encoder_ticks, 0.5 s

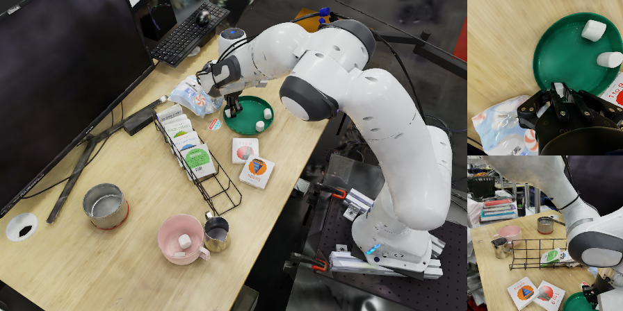R joints 2 41 -30 -107 32 140 -90, 564 -290 18, 1 -1 -100, -68 74 -1, 23. Camera 234 560 1030, 21 -54 -82, -93 -36 1
2069,2510,1705,833,2408,3640,1019,23

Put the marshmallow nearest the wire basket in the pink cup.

2071,2498,1706,816,2410,3654,1016,22
